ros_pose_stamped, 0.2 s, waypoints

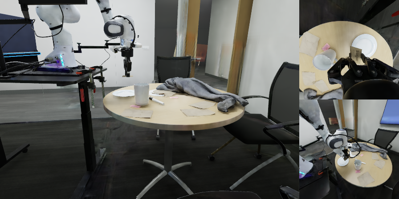R 426 -70 157, -5 3 -100, -35 94 4, 45. Camera 618 -1175 332, -4 95 -29, 100 4 0
pose: {position: {x: 0.4260, y: -0.0704, z: 0.1565}, orientation: {x: 0.178, y: -0.984, z: -0.019, w: 0.021}}
gripper: {position: 0.0445}

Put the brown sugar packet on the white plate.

pose: {position: {x: 0.4214, y: -0.0563, z: 0.1396}, orientation: {x: 0.174, y: -0.985, z: -0.005, w: 0.003}}
gripper: {position: 0.0049}
